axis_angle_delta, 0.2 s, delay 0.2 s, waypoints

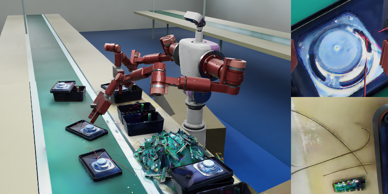R 386 -411 140, 1 0 -100, -3 -100 0, 92. L 645 -79 96, 58 -2 -82, -3 -100 0, 64. Camera 945 1677 874, -32 -88 -34, -94 34 0

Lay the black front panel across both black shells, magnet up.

right position: 0.0 0.0 0.0; rotation: 0.04 1.00 0.06 0.1
left position: 1.5 -0.1 -1.5; rotation: -0.25 0.95 0.18 0.7; gripper: 6.4
